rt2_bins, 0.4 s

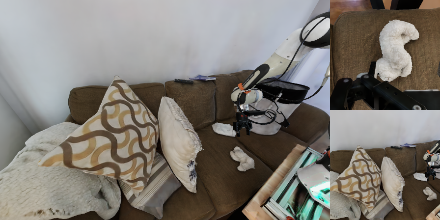R 343 -135 202, -57 20 -80, 24 97 7, 89. Camera 141 673 791, 69 -45 -56, -51 -86 6

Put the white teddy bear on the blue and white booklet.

0 102 132 94 134 139 125 0
